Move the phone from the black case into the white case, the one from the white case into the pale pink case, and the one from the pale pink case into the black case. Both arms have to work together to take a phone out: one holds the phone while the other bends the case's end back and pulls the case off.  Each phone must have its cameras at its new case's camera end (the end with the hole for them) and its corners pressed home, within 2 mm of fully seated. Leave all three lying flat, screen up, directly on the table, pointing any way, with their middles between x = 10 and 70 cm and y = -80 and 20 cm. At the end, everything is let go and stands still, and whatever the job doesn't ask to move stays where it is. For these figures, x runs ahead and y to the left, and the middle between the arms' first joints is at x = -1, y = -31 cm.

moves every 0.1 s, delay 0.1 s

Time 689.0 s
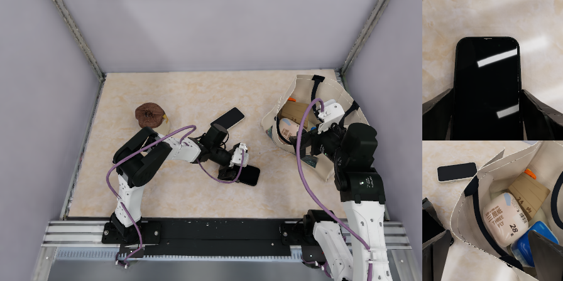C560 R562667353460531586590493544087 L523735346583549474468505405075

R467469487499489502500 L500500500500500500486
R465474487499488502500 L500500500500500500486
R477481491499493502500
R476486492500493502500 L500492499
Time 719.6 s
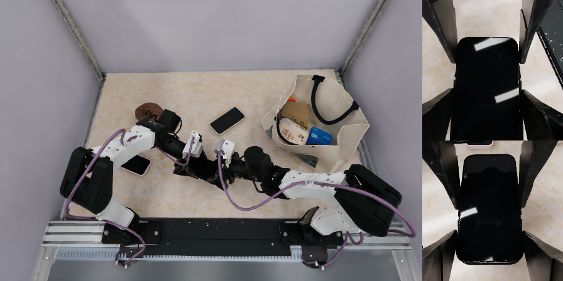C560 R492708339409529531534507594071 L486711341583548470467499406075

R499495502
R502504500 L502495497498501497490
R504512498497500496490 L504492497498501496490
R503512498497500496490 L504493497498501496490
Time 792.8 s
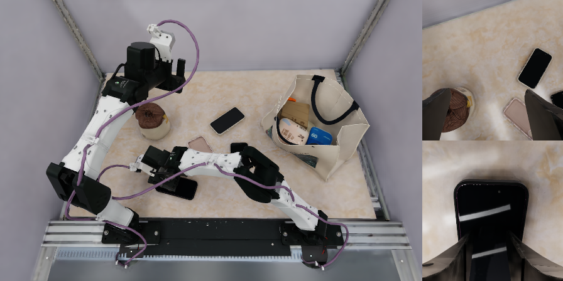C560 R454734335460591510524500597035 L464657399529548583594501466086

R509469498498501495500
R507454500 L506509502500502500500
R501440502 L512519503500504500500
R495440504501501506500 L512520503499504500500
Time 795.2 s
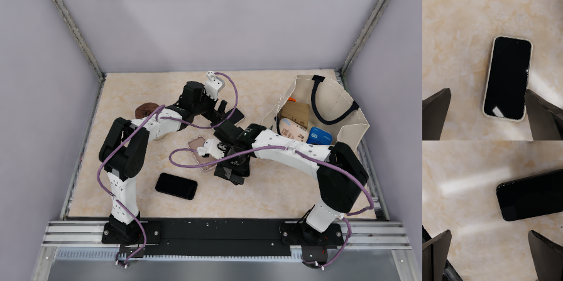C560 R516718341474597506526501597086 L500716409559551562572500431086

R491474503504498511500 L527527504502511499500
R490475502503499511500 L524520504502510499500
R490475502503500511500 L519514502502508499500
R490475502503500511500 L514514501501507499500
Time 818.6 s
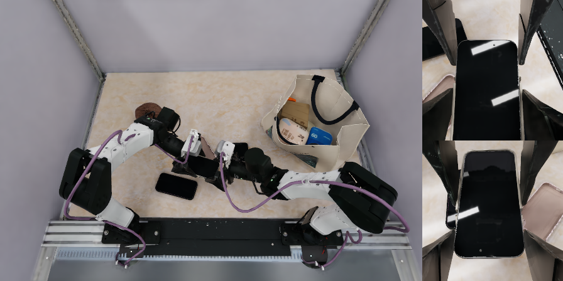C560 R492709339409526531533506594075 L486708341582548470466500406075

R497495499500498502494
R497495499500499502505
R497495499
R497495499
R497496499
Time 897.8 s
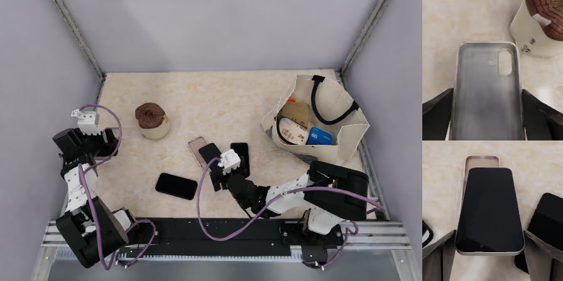C560 R501718346453528584587499549071 L399708368507550586600494495075

L484513524510495508490
L485513526511496508490
L486522527510497507490
L489517521509498506490
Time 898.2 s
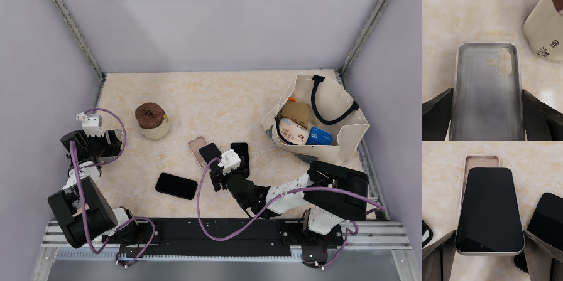C560 R501719346453528584587499549071 L396719373504550586600494498075

L489512520510498507490
L488505520512498508490
L489507520511498508490
L492507516509498507490
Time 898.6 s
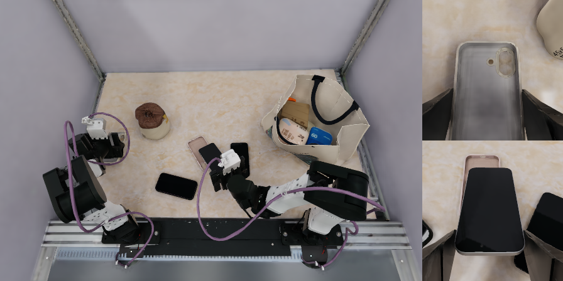C560 R501719346453528584587499549071 L395729376504550586600494499075

L493502513510498507490
L493497512510498507490
L494498510509498507490
L495499508507498506490
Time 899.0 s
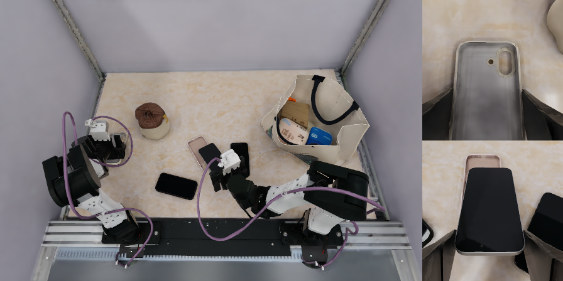C560 R501719346453528584587499549071 L394734379503548588600496498075

L497500505506498505490
L498502503505498504490
L498504501504498503490
L498506501503498503490
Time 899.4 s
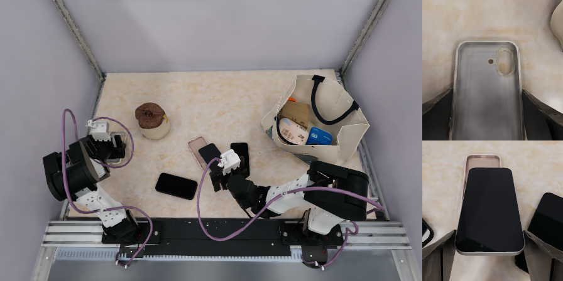C560 R501719346453528584587499549071 L393735380503545589600498498075

L499505500502498503490
L500504498501498502490
L501504496
L501504496
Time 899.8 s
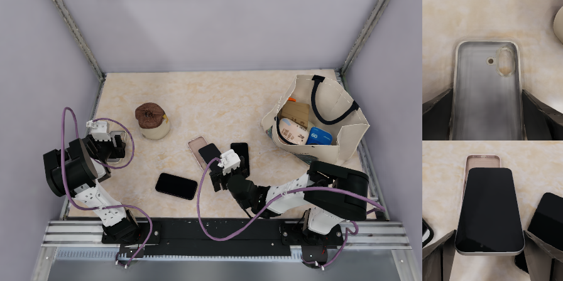C560 R501719346453528584587499549071 L393735381502543590600499498075

L501504496
L501504496
L501504496
L501504496
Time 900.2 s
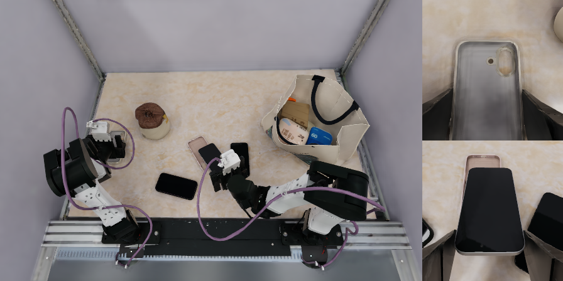C560 R501719346453528584587499549071 L393735381501542591600500499075

L501504497
L502504497
L502504497
L502504497
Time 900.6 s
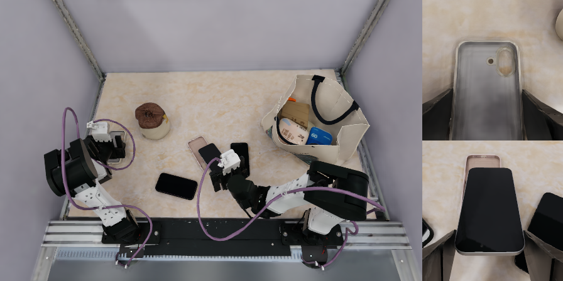C560 R501719346453528584587499549071 L392735381500542591600501500075

L502504498
L502504498
L502504498
L502504498
L502504498
L502504498
L501503498
R494501506 L501503498
R488503513 L501503498
R481505519 L501502498
R474503523 L501502498
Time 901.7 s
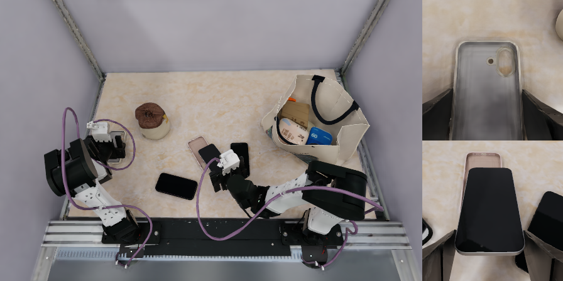C560 R500720347453530583587498549071 L392735381499541591600501500075

R470497524501499503490 L501502499
R470493522502499504490 L501502499
R475491518503499505490 L501502499
R483494512502499504490 L501502499
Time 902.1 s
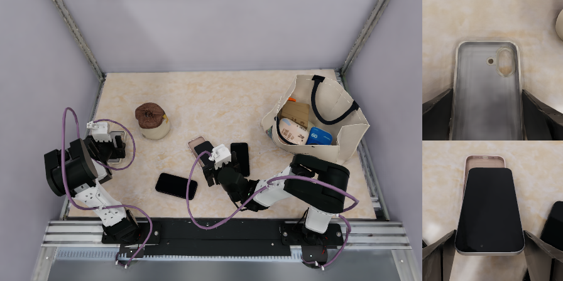C560 R495723353454531583587498549071 L392735381499541591600501500075

R489496507502499503490 L501502499
R491496506502499504490 L501502499
R491497505503499504490 L501502499
R491500506503500504490 L501502499
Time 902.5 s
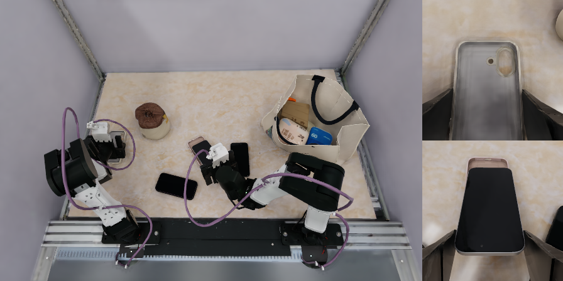C560 R493724354454532583587498550071 L392735381499541591600501500075

R491502506503500504490 L501502499
R492503505502500503490 L501502499
R493502505502500503490 L501502499
R494501505502500503490 L501502499
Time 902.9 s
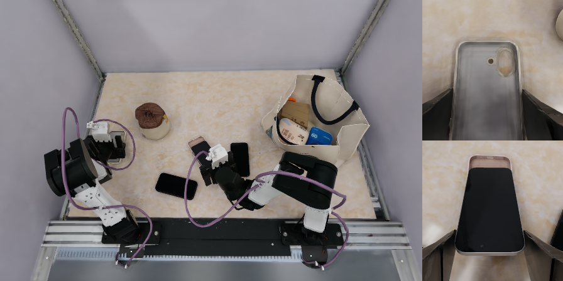C560 R492727354453531583587498550071 L392735381499541591600501500075

R494502505502500503490 L501502499
R495504505502500503490 L501502499
R495504505502500502490 L501502499
R496503504 L501502499
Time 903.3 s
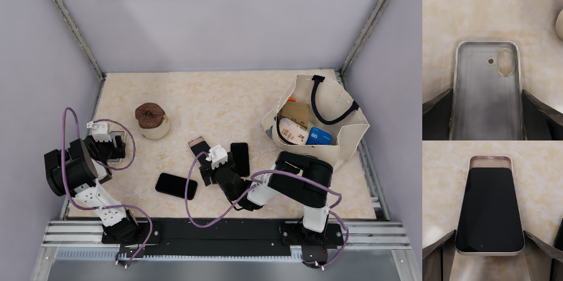C560 R492727354453530583587499550071 L392735381499541591600501500075

R497502503 L501502499
R497502503 L501502499
R497502503 L501502499
R498502503 L501502499
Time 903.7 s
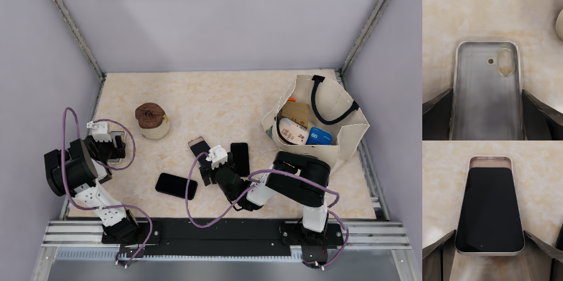C560 R491728354453529583587500550071 L392735381499541591600501500075

R498502502 L501502499
R498501502 L501502499
L501502499
L501502499
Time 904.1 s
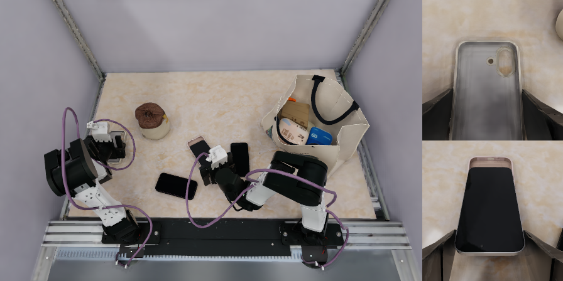C560 R491728355452528583587500550071 L392735381499541591600501500075

L501502499
L501502499
L501502499
L501502499
R500499499 L501502499
R501498499 L501502499
R500498500 L501502499
R500498501 L501502499
R498498504 L501502499
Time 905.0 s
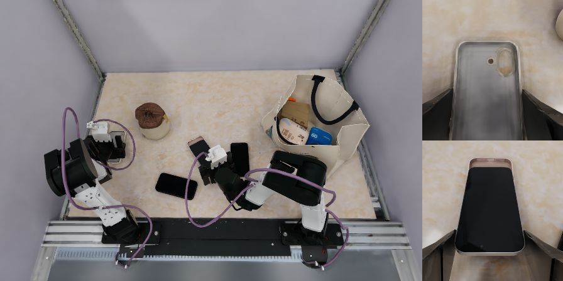C560 R491728355452528583587500550071 L392735381499541591600501500075

R497498506 L501502499
R496498508 L501502499
R496499508 L501502499
R495499508 L501502499
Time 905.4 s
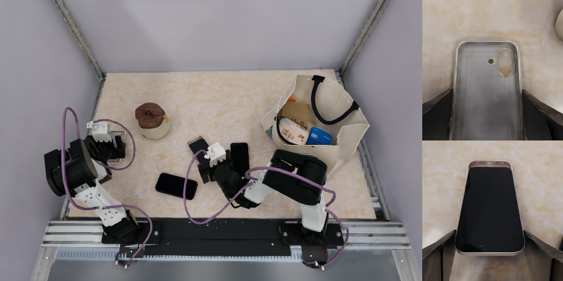C560 R490728357453529583587499550071 L392735381499541591600501500075

R495499508 L501502499
R495500508 L501502499
R495501508501500501490 L501502499
R496503507502500502490 L501502499
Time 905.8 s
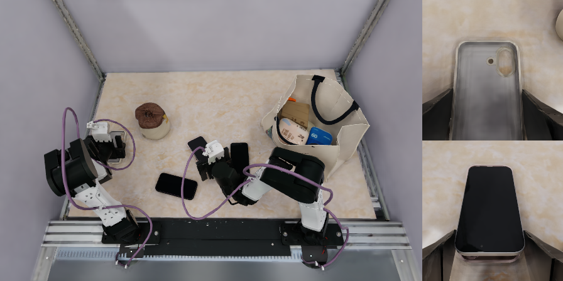C560 R488728360453529583587499550071 L392735381499542591600501500075

R496505506503500502490 L501502499
R497506505504500503490 L501502499
R498506504505500503490 L501502499
R499506504504500503490 L501502499
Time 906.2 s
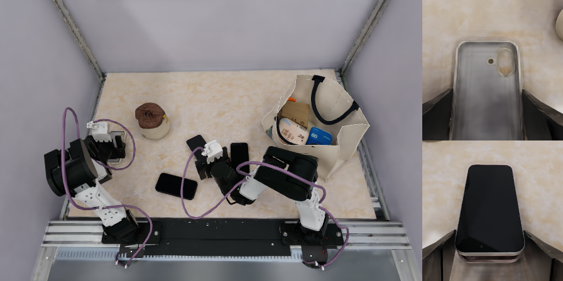C560 R487730361452526584587500550071 L392735381499542591600501500075

R500506504504500503490 L501502499
R500505504 L501502499
R500504505 L501502499
R500502503 L501502499
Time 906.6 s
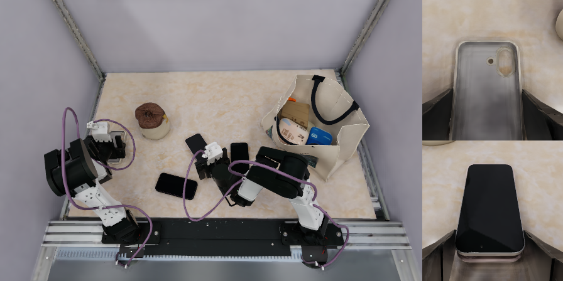C560 R486731362451521585587500550071 L392735381499542591600501500075

R501502502 L501502499
R501502501 L501502499
R502502501 L501502499
R501502500 L501502499
R501502500 L501502499
R501502500 L501502499
R502502500 L501502499
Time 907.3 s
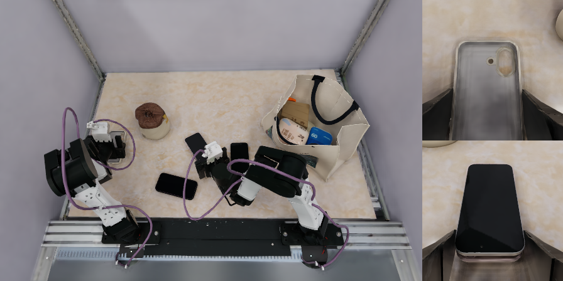C560 R486731363451521585587500550071 L392735381499542591600501500075

R502502500 L501502499
R502502500 L501502499
R501502500 L501502499
R502502500 L501502499
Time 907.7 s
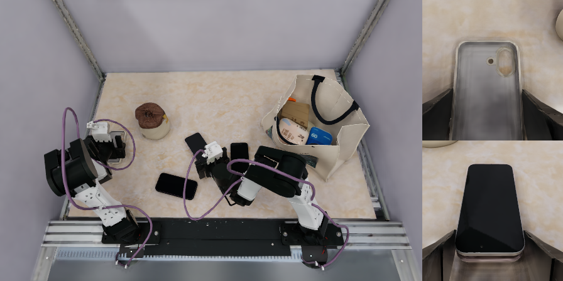C560 R486731363451520585587500550071 L392735381499542591600501500075

R502501500 L501502499
R502502500499500499516 L501502499
R501502499499500499516 L501502499
R501501499499500499514 L501502499
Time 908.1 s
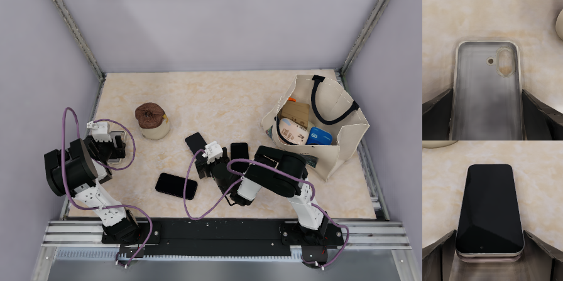C560 R486731364451520585587500550079 L392735381499542591600501500075

R500501497 L501502499
R500501497 L501502499
R500501497 L501502499
L501502499
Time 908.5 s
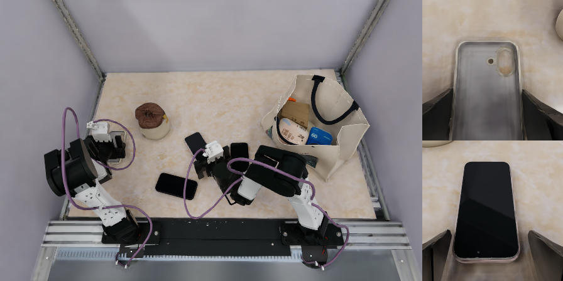C560 R487732364452521585587500549086 L392735381499542591600501500075

R500489499 L501502499
R500478501499500499500 L501502499
R497477504493500497500 L501502499
R494477508488500495500 L501502499
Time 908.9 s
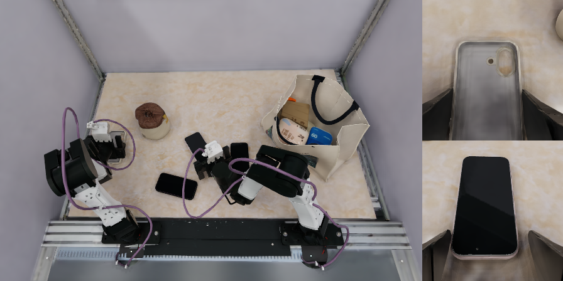C560 R487731364452524585587498549086 L392735381499542591600501500075

R490485511482500492500 L501502499
R491497512477500489500 L501502499
R495507509474500485460 L501502499
R498511505472499484460 L501502499
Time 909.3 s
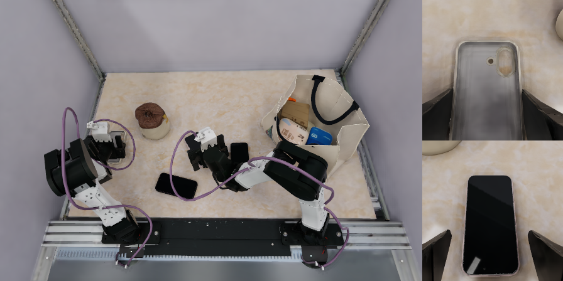C560 R483725368454537581587500549081 L392735381499542591600501500075

R499510503472499484461 L501502499
R499510502471499484487 L501502499
R500514501471499483492 L501502499
R502521499470499481500 L501502499
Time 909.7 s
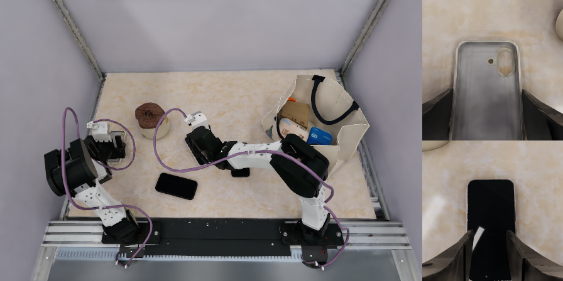C560 R479722374460559570587501549036 L392735381499542591600501500075

R505525496469499480500 L501502499
R506522495469499480500 L501502499
R506517495470499482500 L501502499
R507514494470499482500 L501502499
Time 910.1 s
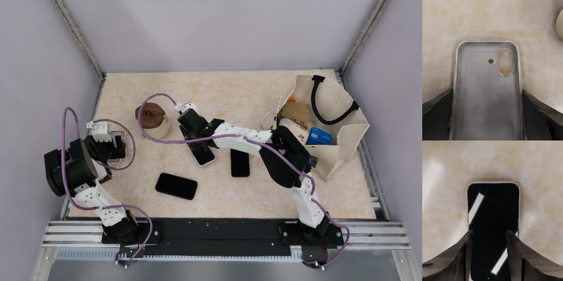C560 R476724378469579553587501549035 L392735381499542591600501500075

R510522490476499485500 L501502499
R512528487481500488500 L501502499
R516531482486500490500 L501502499
R511525487490500494500 L501502499
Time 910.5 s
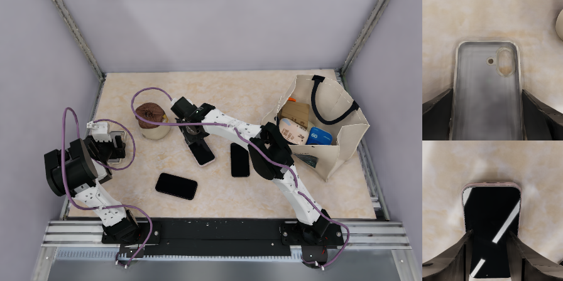C560 R477729379479591537587500550035 L392735381499542591600501500075

R504517494495500497500 L501502499
R501512497 L501502499
R500513498 L501502499
R501516498 L501502499
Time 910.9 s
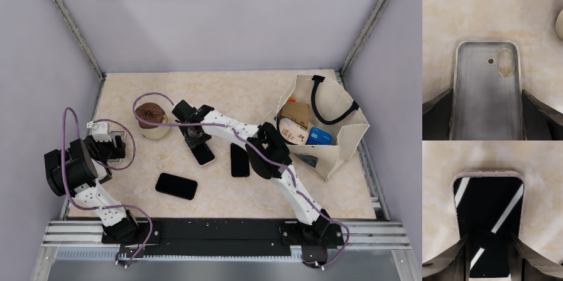C560 R478732377482593532587500550035 L392735381499542591600501500075

R501516499 L501502499
R501518498 L501502499
R501521498 L501502499
R501522498 L501502499
R502522498 L501502499
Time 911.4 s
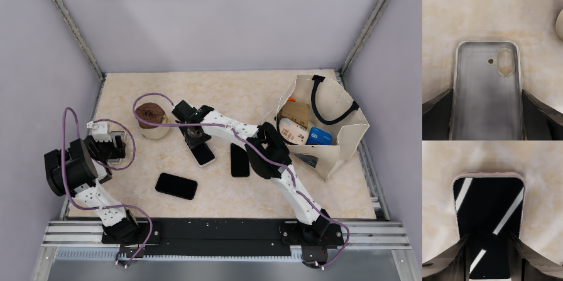C560 R478733377481593533587500550035 L392735381499542591600501500075

R502522497 L501502499
R503522496497501498500 L501502499
R503522496497501498500 L501502499
R503522496497501498500 L501502499
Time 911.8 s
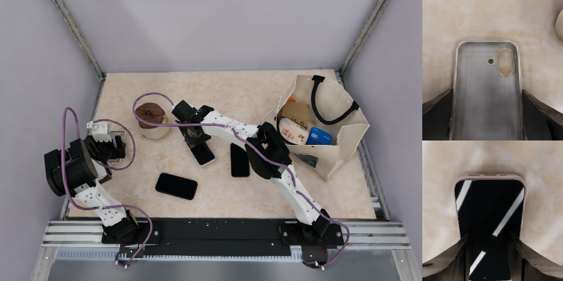C560 R478733378481592533587500550035 L392735381499542591600501500075

R503522496497501498500 L501502499
R503521495497500498500 L501502499
R503520495497500498500 L501502499
R504518495497500497500 L501502499
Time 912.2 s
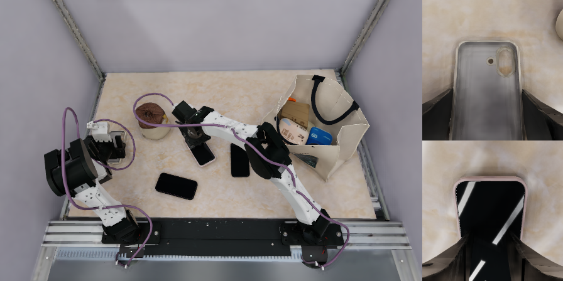C560 R477734378480592533587501550035 L392735381499542591600501500075

R504516495497500497500 L501502499
R504516495497500497500 L501502499
R504516495497500497500 L501502499
R504516496497500497500 L501502499
R505516496497500497500 L501502499
R505516496497500497500 L501502499
R504516495497500497500 L501502499
R504516495497500497500 L501502499
R504516495497500497500 L501502499
R505516496497500497500 L501502499
R505506496497500497500 L500502499500500500514
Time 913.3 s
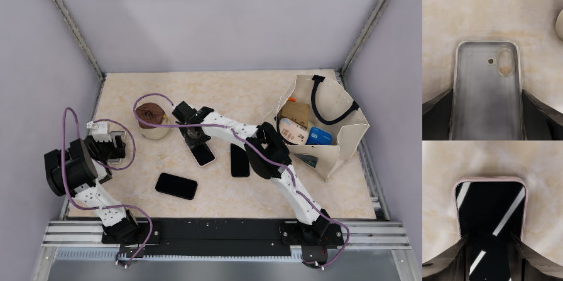C560 R477734378480592533587501550035 L392735381499542591600501500075

R505496496497500497500 L499502500500500500512
R504484495497500497500 L499494500500500500511
R504473495497500497500 L498488500
R506458496497500498500 L498477500
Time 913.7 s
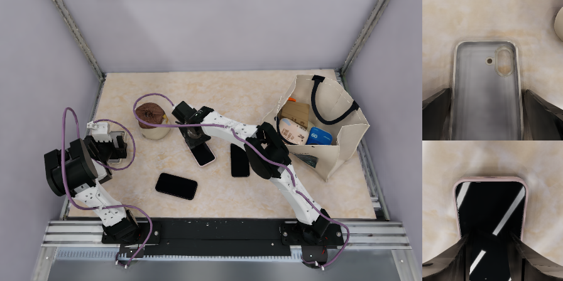C560 R478734378481593532587500550035 L393735381500542591600501499085

R507443498 L497466501
R519441500500497501500 L500456503503499501500
R532447498501494501500 L501446505507499503500
R542455496501492500500 L500439511511499505500
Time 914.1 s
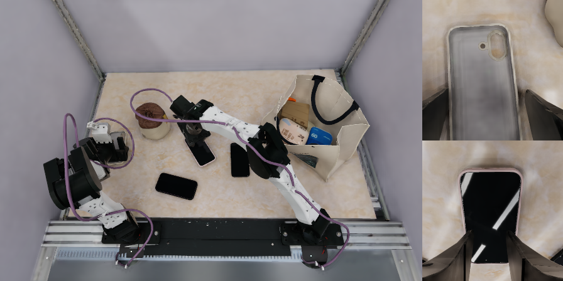C560 R479728377483594529587500550035 L396735375504552585600495499086

R544451499503490501500 L508441511514498507500
R537447503506489505500 L515447508516498508500
R533450503506487506500 L522453504517497508500
R523457503506489506500 L514460504516496508500
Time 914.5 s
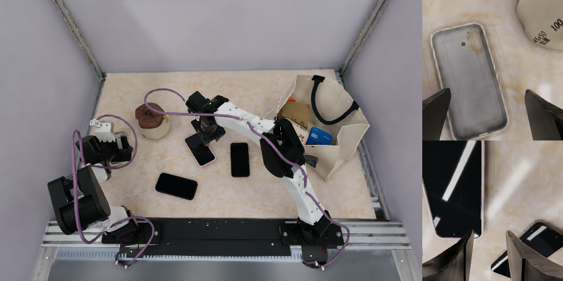C560 R494724375485596524584499554035 L404728371506554584600494496086

R517460506507489506540 L513459505517495508500
R514463505507490505540 L514457506519494507500
R517464504506490505539 L521456503519494507500
R512463503507492505513 L514456508520494506500
